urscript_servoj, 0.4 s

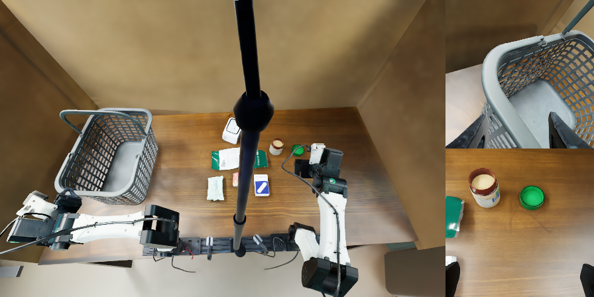R joints -17 53 52 -45 -6 -11, 270 -314 222, 69 -10 -72, -8 -100 5, 102. L joints 90 75 71 -38 52 4, 134 585 315, 79 46 -40, 61 -65 46, 45. Camera -124 41 993, 53 0 -85, -3 -100 -2
servoj([-0.3022, 0.9247, 0.9033, -0.7852, -0.1119, -0.1957]) # right
rq_move(0) # right
servoj([1.5739, 1.3090, 1.2437, -0.6631, 0.9078, 0.0730]) # left
rq_move(142) # left

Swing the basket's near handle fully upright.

servoj([1.5718, 1.3093, 1.1969, -0.6099, 0.9078, -0.3183]) # left
rq_move(144) # left
